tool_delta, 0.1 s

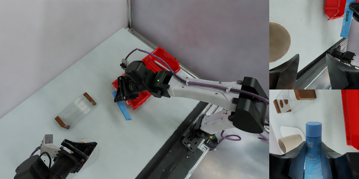R -79 617 227, -73 67 11, 66 67 34, 27. L -181 597 19, 24 65 73, 53 -71 46, 55. Camera 764, -1 91 40, 100 1 0

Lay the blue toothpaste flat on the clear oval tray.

R489429495533508516473 L513533485467506491501
